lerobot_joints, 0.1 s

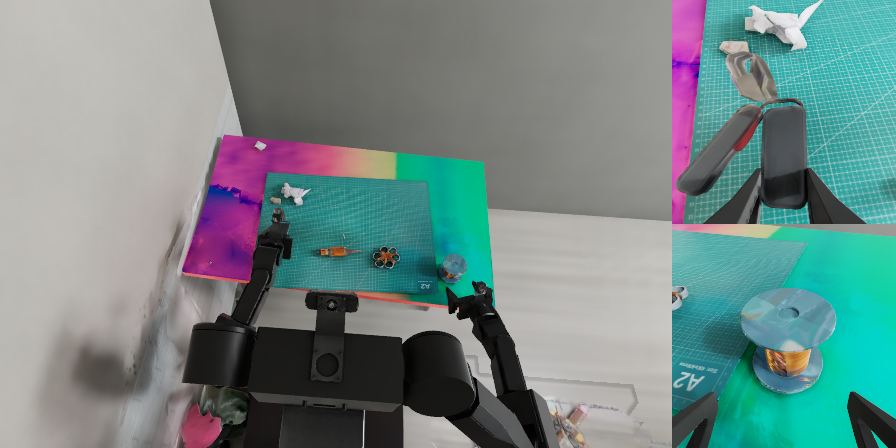R joints 25 44 -7 -97 -40 17 7, 342 -386 50, 88 28 -38, 30 -95 -1, 84. L joints 8 -14 -17 105 11 15 -60, 462 182 73, 75 -7 -66, -10 -100 -1, 27. Camera -159 -8 1228, 51 1 -86, 7 -100 2
{"right_j1.pos": 25.0, "right_j2.pos": 43.9, "right_j3.pos": -7.2, "right_j4.pos": -97.4, "right_j5.pos": -40.2, "right_j6.pos": 17.4, "right_j7.pos": 7.0, "right_grip.pos": 84, "left_j1.pos": 8.1, "left_j2.pos": -13.8, "left_j3.pos": -17.1, "left_j4.pos": 105.1, "left_j5.pos": 11.2, "left_j6.pos": 14.7, "left_j7.pos": -60.1, "left_grip.pos": 27}

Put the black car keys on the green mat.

{"right_j1.pos": 25.0, "right_j2.pos": 43.9, "right_j3.pos": -7.2, "right_j4.pos": -97.4, "right_j5.pos": -40.2, "right_j6.pos": 17.4, "right_j7.pos": 7.0, "right_grip.pos": 85, "left_j1.pos": 11.1, "left_j2.pos": -10.5, "left_j3.pos": -19.7, "left_j4.pos": 100.6, "left_j5.pos": 9.0, "left_j6.pos": 15.5, "left_j7.pos": -60.4, "left_grip.pos": 16}
